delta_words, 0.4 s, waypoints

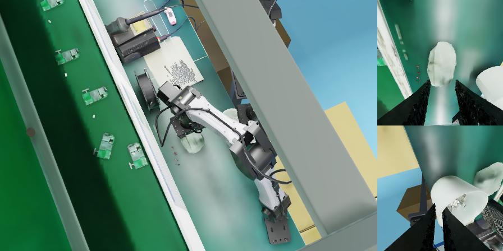R 164 1358 449, -27 96 7, -95 -25 -20, 13. L -13 1353 412, 4 100 -3, 91 -2 42, 47. Camera 1438, -1 95 30, 100 1 0

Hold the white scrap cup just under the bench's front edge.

R left 18 down 8 near 20 tipnear 2 ccw 2 tipleft 1 close 4 L left 1 up 19 near 3 tipaway 1 cw 1 tipleft 2 open 1
